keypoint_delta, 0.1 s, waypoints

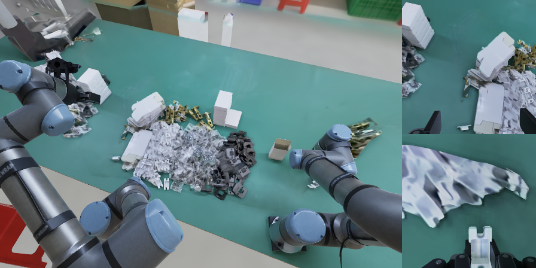R 512 1006 432, 0 100 0, -70 -1 -72, 24. L -437 618 534, 4 87 49, 100 -1 -6, 88. Camera 1057, -1 85 53, 100 2 0

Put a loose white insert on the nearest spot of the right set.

R500491500483500485517501519
